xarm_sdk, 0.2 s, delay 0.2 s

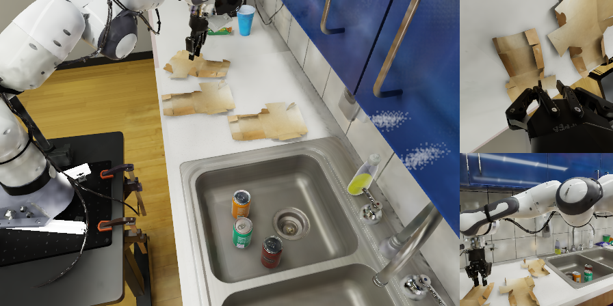R 512 527 95, -24 -6 -97, -59 -79 19, 44. Camera 407 -573 789, 14 62 -77, 97 -22 0
arm.set_servo_cartesian([512.0, 527.4, 94.9, 168.9, 8.7, -38.4])
arm.set_gripper_position(423)

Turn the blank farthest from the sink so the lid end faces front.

arm.set_servo_cartesian([520.1, 530.6, 90.5, 169.8, 9.9, -38.3])
arm.set_gripper_position(421)
